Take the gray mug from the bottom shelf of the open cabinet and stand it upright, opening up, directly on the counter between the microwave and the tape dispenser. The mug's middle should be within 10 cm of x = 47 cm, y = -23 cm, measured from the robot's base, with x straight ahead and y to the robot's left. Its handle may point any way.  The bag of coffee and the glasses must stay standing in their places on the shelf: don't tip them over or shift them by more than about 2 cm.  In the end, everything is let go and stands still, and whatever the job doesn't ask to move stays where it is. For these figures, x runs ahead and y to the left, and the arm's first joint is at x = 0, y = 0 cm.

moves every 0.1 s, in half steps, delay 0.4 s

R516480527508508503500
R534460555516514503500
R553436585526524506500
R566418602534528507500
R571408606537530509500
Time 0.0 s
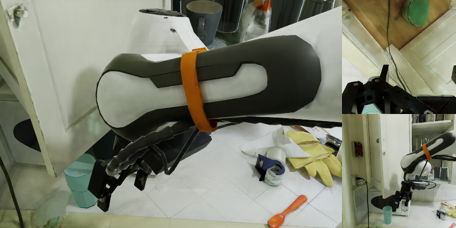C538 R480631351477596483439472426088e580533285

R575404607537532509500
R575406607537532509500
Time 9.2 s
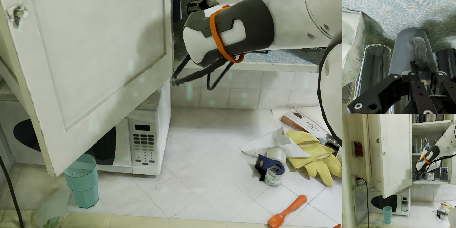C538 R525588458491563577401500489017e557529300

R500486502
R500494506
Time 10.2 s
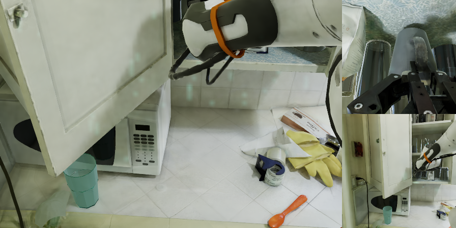C538 R525584457491563577401500489017e557529297

hold
hold
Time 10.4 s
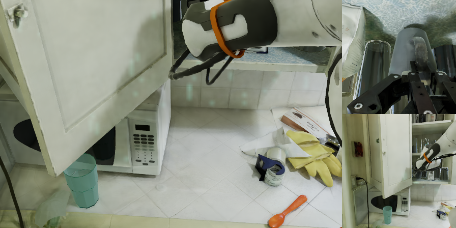C538 R525584457491563577401500489017e557529297

hold
hold
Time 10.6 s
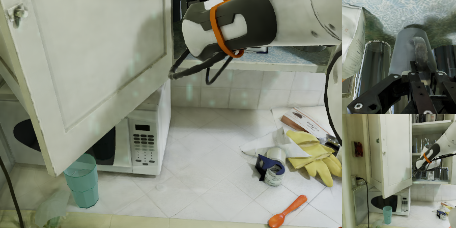C538 R525584457491563577401500489017e557529298

hold
R504498470500502500490
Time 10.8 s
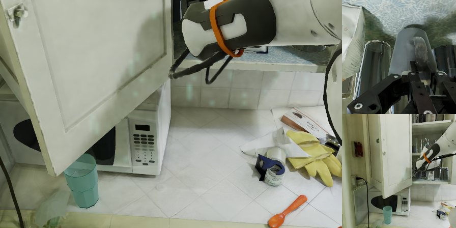C538 R525584457491563577401500489017e557529298

R509496441500506500490
R510496425500508500490
R514496399500510500490
R518500383500512500490
R523502371498516498490
R523504392498514498490
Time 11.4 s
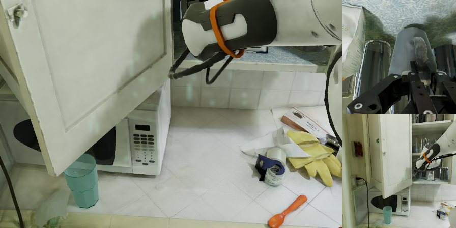C538 R525583455491563577401500489017e557529295

R527504390498516498490
R531504390500516498490
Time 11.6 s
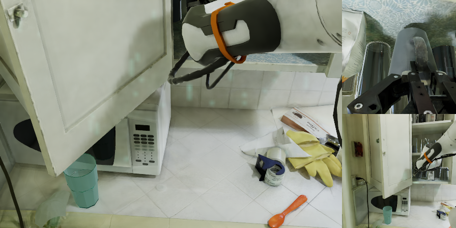C538 R525583451492563578401499490017e557530291

R534506384500518498490
R530508400500516498490
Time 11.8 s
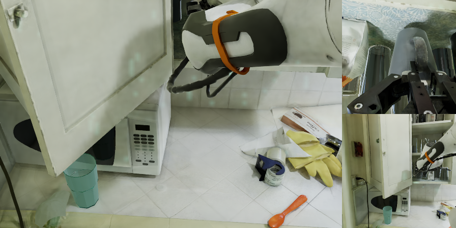C538 R525582444493563577400499491017e557531284

R529516398500516500490
R529524396500518500490
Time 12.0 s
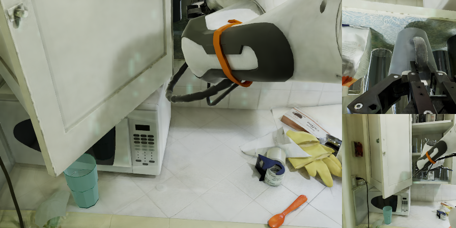C538 R526582438494563577400499493017e558533277

R529532388500520500490
R526528410500516498490
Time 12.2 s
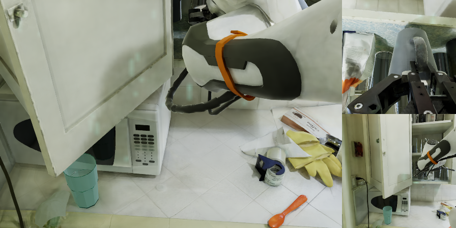C538 R527581432496563577400500496017e558535270

R524550430502516498490
R522574452502516500490
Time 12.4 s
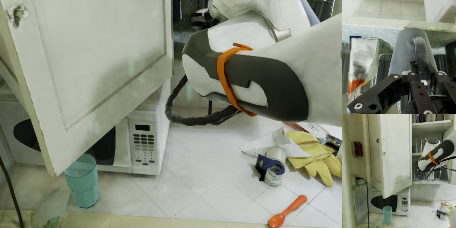C538 R528581426498563577400499498017e558538264

R519598463500518500490
R520582478502516500490
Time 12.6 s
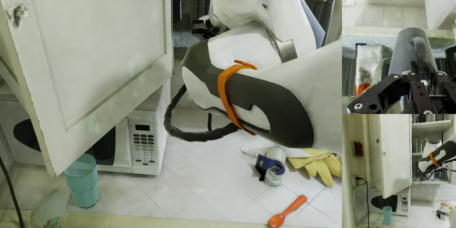C538 R529583420500564577400499501017e558542258

R523582488504516498490
R525582494506516499490
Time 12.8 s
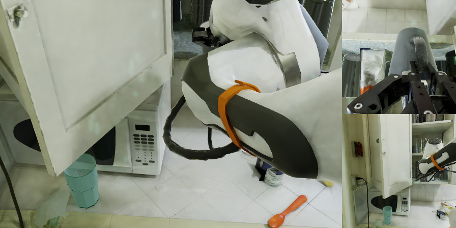C538 R529585415502563577400500503017e558545253

R524592498506518499490
R524578500504514498490
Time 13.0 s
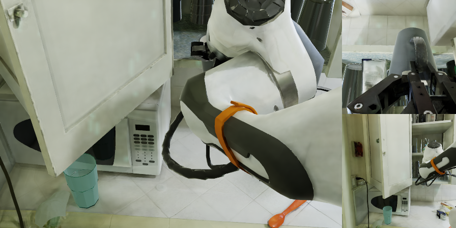C538 R529592413503565576400499505017e557546251

R522584504504516498490
R521588508504516498490
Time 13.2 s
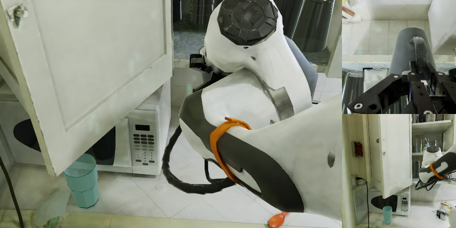C538 R529598412505565576400499507017e555547251

R519598510504518498490
R521584508502516498490
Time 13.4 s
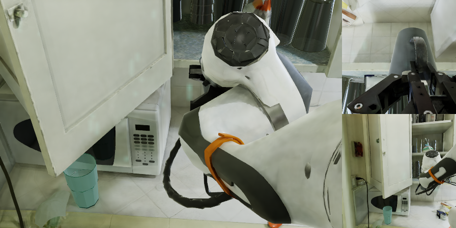C538 R529604411507564576400500510017e552547252

R521586512502516500490
R521588516502518500490
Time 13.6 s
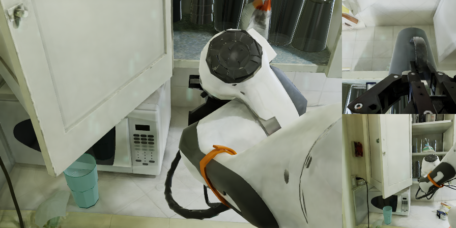C538 R529609412509564576401500512017e548546253

R519598518502520500490
R521582514502518500490
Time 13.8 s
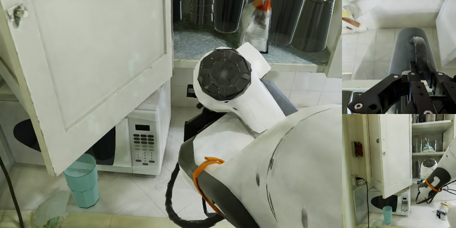C538 R529615412511564576401500515017e543546255

R521584518502518500490
R520584522502520502490
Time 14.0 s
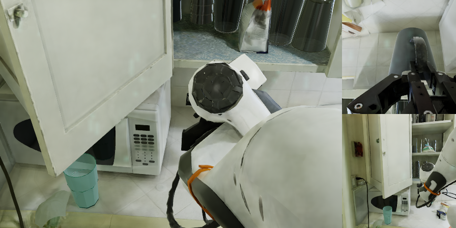C538 R530621413514564576402500517017e538545259

R518594526502522502490
R518576524502520500490
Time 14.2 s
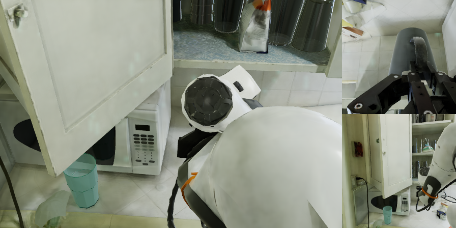C538 R529627414516563576402501521017e531545263

R520578526502520500490
R520582528502522500490
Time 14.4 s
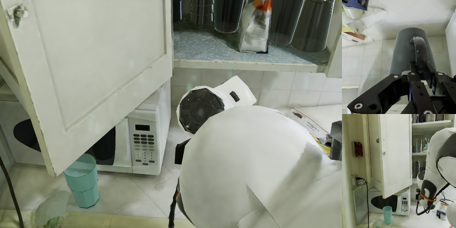C538 R530633415519563575403501524017e525546267

R520592530502524500490
R524574526502520500490
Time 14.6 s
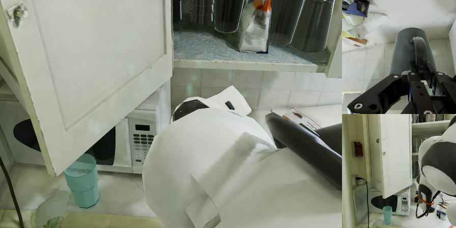C538 R529639416521563574404500527017e519548271

R528574526504520498490
R530578527504520496490
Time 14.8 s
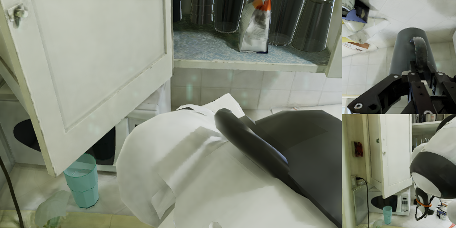C538 R529645417524564573405500531017e513550276

R530586527504522496490
R532574523506520495490
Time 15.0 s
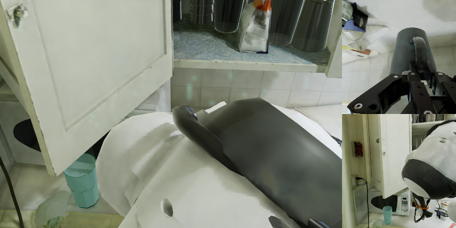C538 R528651419526565572406500534017e508552281

R534566521506516495490
R537556515506514495490
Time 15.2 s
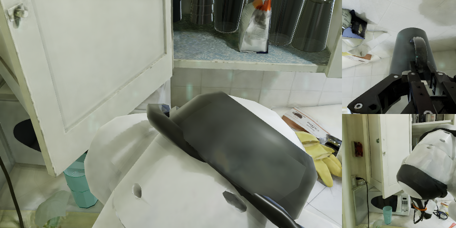C538 R528657421528565571407499537017e504555285

R537552513506512495490
R537548509506510495490
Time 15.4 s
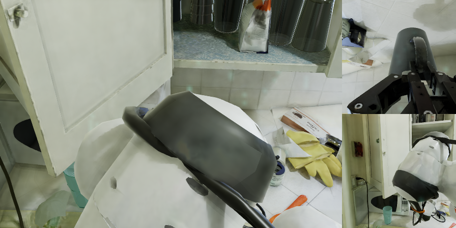C538 R527663422530566569409499541017e500558289

R537542509504510494490
R538532507504508496490
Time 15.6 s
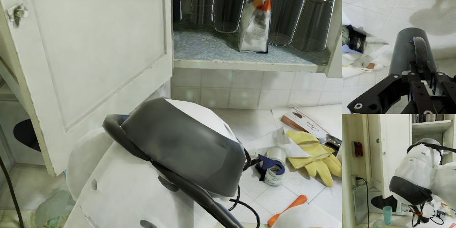C538 R527667423532565569410499543017e496562292

R538528507504508496490
R538528505504508496490
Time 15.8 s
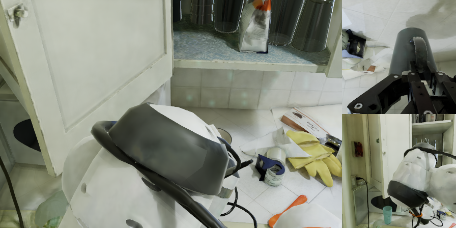C538 R527670424533565568410499544017e494565294

R538530503504508496490
R536530503504508496490
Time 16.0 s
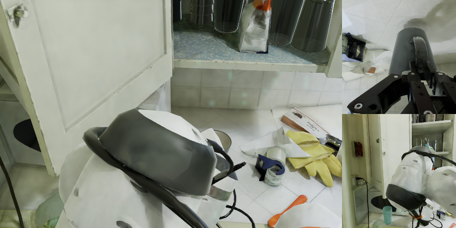C538 R527673424534565568410500545017e493567295

R538528503504506496490
R538522503504506496490
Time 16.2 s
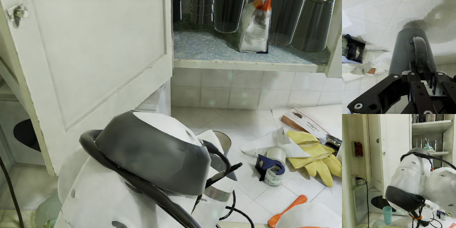C538 R527674424534565568411500545017e492568296

R538516503504506498490
R538514501504508498490
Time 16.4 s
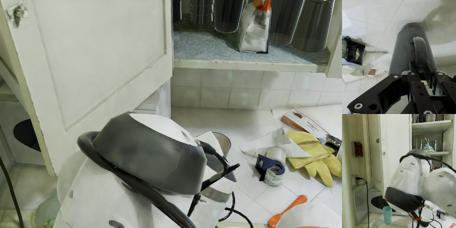C538 R527676424534565568411500545017e491569296

R538512501504508498490
R538512499502508498490
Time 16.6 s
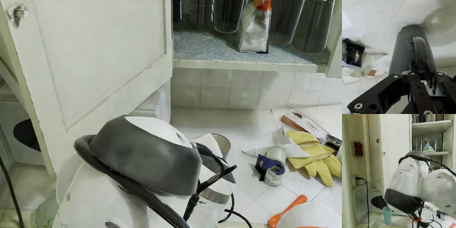C538 R527677424534564568411500545017e490570296

R534510501502506496490
R526506500
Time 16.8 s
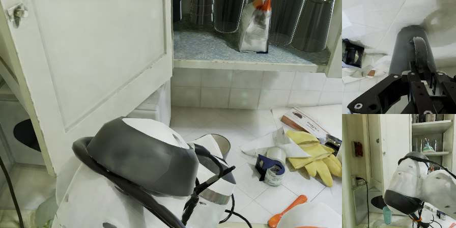C538 R527677425534564569411500545017e490571297

R514504497
R506504495
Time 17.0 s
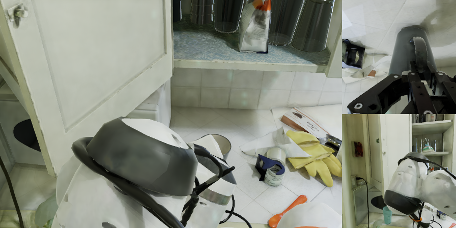C538 R528678425535564568411499546017e490572297

R500502494
R499502494
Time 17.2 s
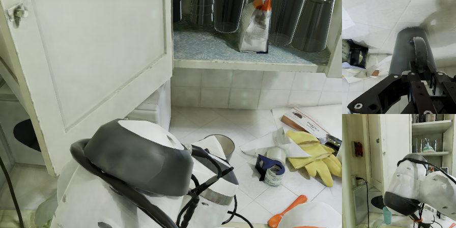C538 R530678425536563568412500547017e489573298

R499502494
R499502494
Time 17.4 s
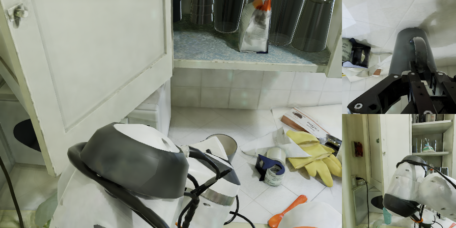C538 R532678425537562569412500548017e488574298

R499502494
R499502494
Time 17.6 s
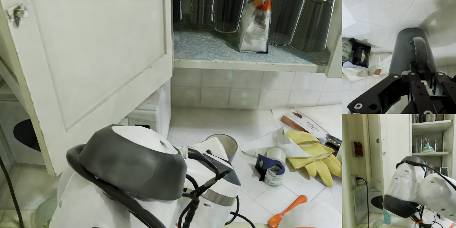C538 R532678425537562569412500548017e488575298

R499502494
R499502494
R499502494
R499502494498500502528
R499502494498500502528
R499502494498500502527
R496500498498500502518
R496500500500500502510
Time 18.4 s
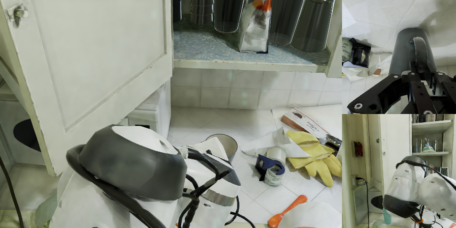C538 R532678425537562569412500548017e488575298

R496500502
hold
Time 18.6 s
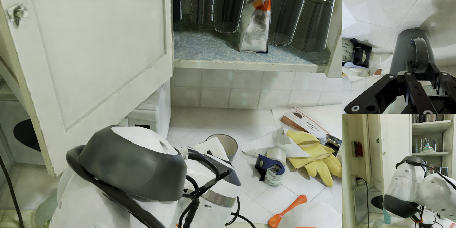C538 R532679425537562569412500548030e488575298

hold
hold
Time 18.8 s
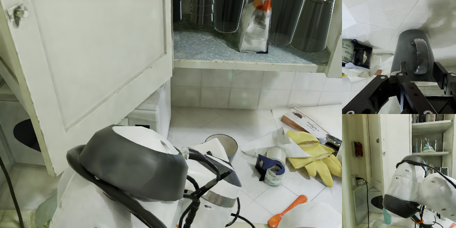C538 R532679424537563568412500548043e488574298

R500498504
R500498504
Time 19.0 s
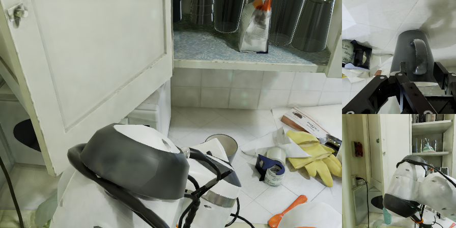C538 R532679424537563568412500548044e488574298

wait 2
R488464479
R474430456
R464400431
R458390406
R473428419492500499500
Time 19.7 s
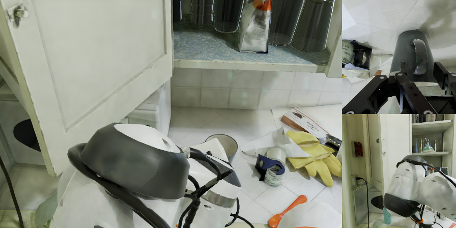C538 R531679424537563568412500548044e489573297

R491466441492500499500
R508496471494502500500
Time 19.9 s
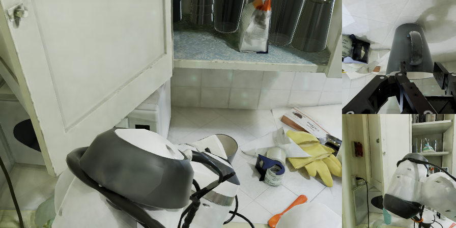C538 R529673424537561570412499547044e490571292

R519502492
R516500499
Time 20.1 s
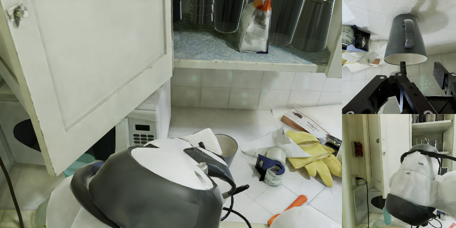C538 R525664418537561571412498547044e496567281

R512498501
R508498503
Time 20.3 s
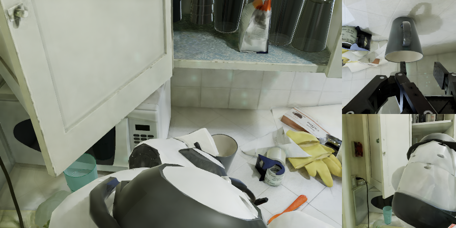C538 R523661413535562570411498546044e500563274

R504500502
hold
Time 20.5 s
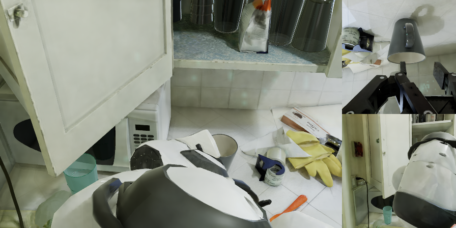C538 R524662412536562569412498547044e501563273

hold
hold
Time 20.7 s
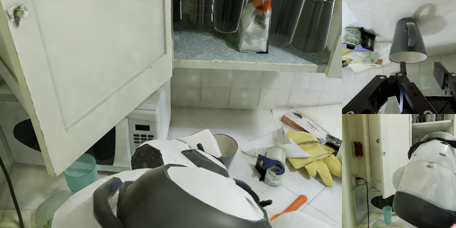C538 R525661413537562569412499548044e501563274

hold
hold
